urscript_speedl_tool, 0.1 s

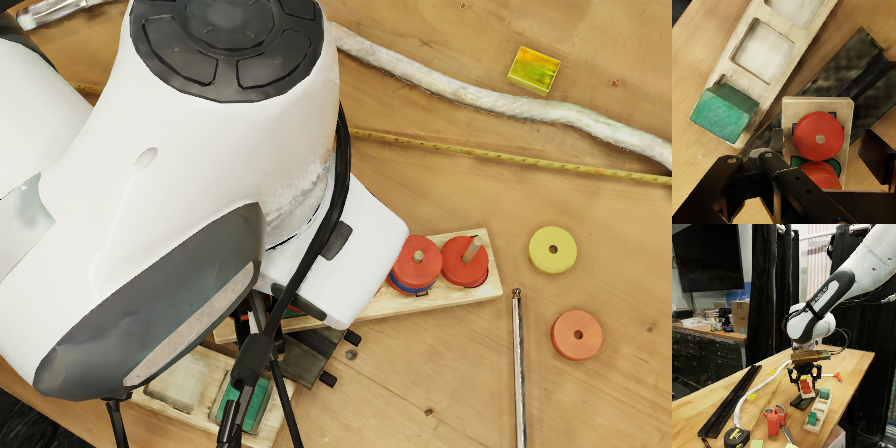R -62 629 125, -7 99 -10, -20 8 98, 54. Camera 677, 0 96 27, 100 0 0

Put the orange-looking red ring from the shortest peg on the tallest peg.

speedl(in_tool([0.000, 0.000, 0.000, 0.00, 0.00, 0.00]), a=5)
rq_move(93)
